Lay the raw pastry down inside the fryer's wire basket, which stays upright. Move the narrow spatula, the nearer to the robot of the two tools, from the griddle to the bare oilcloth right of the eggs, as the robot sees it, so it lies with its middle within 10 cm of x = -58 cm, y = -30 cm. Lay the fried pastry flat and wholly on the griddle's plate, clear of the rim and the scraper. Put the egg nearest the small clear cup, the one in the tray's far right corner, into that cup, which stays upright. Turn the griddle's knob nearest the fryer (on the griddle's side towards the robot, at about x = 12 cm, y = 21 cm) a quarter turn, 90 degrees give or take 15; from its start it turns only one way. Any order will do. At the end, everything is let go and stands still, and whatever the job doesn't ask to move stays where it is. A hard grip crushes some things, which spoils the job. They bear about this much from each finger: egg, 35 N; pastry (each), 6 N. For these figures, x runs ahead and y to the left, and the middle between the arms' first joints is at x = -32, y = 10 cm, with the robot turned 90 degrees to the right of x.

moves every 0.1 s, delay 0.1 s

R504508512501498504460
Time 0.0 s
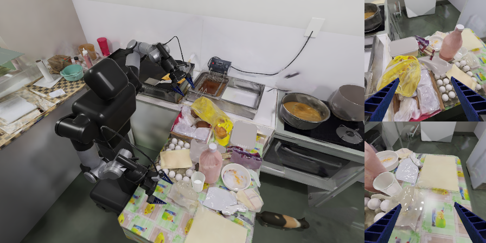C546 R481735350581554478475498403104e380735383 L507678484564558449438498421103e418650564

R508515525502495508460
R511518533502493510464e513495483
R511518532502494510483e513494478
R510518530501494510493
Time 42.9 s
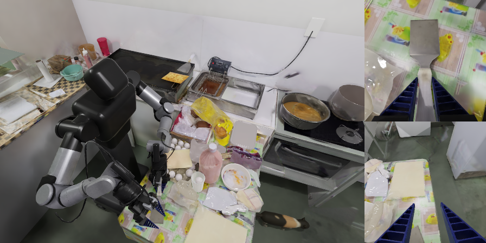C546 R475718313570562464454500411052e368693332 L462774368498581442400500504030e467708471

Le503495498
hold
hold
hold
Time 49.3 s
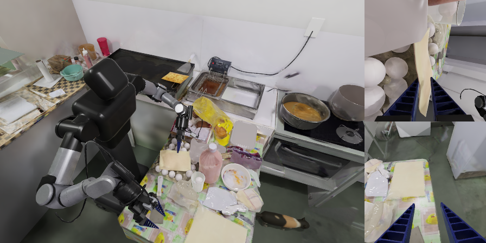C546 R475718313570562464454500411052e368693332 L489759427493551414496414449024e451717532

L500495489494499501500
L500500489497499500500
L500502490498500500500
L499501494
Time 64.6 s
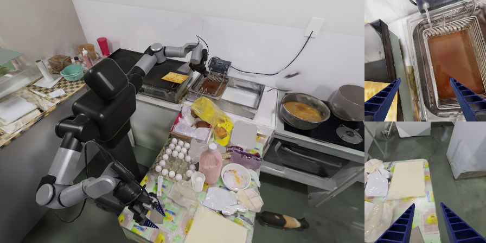C546 R475718313570562464454500411052e368693332 L528706578517582554580520443098e455649552

L463496502516508510500
L462497502516508510500
L475500501510505507500
L477501501507505506500
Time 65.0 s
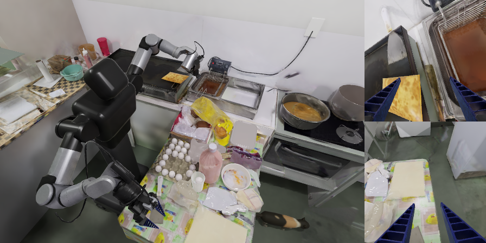C546 R475718313570562464454500411052e368693332 L514704578514571569570543442098e447632548

L475498502508506505500
L474497502509506505500
L483499501506504504500
L487500500504503503500
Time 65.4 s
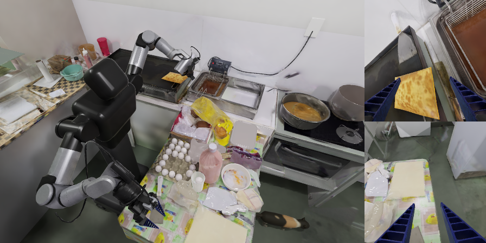C546 R475718313570562464454500411052e368693332 L505703578515564575563552443098e444625545

L488499501504502502500
L488499501504502502500
L490499501503502502500
L492499501502502502500
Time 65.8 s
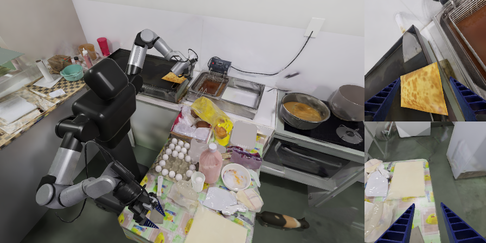C546 R475718313570562464454500411052e368693332 L501703578516561578560556443098e442623544

L494499501502502501500
L495499501502502501500
L494500501502501501500
L494499501502501501500
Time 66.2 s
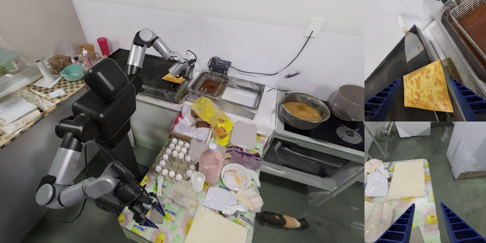C546 R475718313570562464454500411052e368693332 L499702578517559579558559444098e441621543

L495499501
L498500501
hold
hold
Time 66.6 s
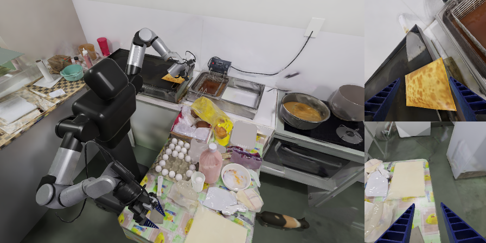C546 R475718313570562464454500411052e368693332 L498702579517558579557560444098e441622543

hold
L501508503505497502500
L502517506509493504500
L500521509507494504500
L497518513505495502500
L493508512503496501500
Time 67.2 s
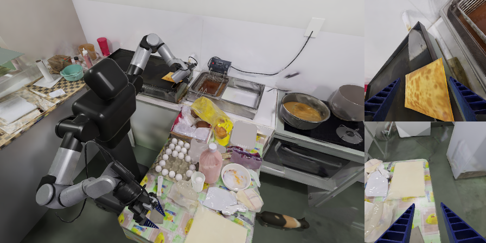C546 R475718313570562464454500411052e368693332 L498709582508550586558568455098e449631546

L490503508e502490492
L494493506e499481487
L495489504
L493489505
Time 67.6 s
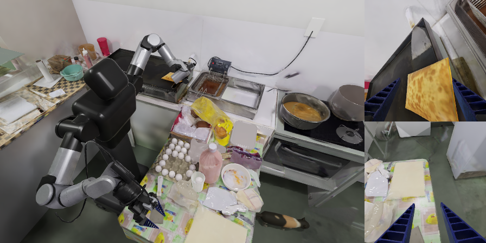C546 R475718313570562464454500411052e368693332 L495708585507550586559568456099e449629545

L489491508
L485495511
L484498512
L485500510
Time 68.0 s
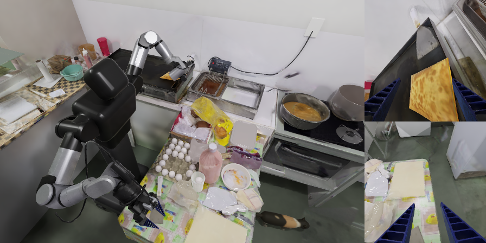C546 R475718313570562464454500411052e368693332 L491706588507550586559568456099e446623542

L492500506
L494500505
L494499505
L493499505
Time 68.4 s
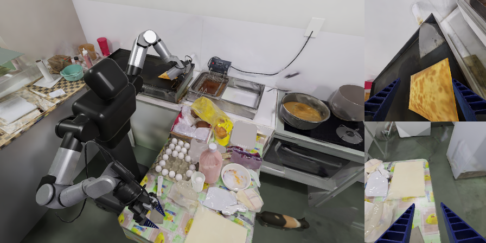C546 R475718313570562464454500411052e368693332 L487706591506550586559568456099e444621541

L494499504
L495499504
L495499504
L495500504
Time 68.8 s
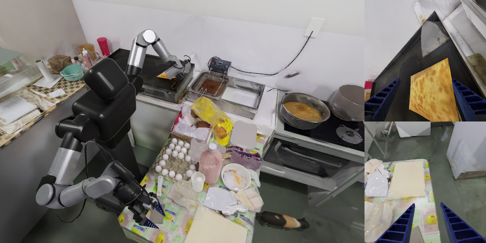C546 R475718313570562464454500411052e368693332 L485706592506550587559568456099e442619540

L495500504
L497499502
hold
hold
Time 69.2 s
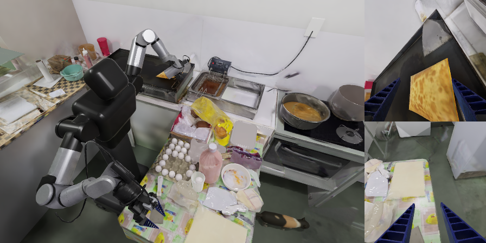C546 R475718313570562464454500411052e368693332 L484706593506550587559568456099e442619539

hold
L494506504500498498500
L489512507499497496500
L485516508498497495500
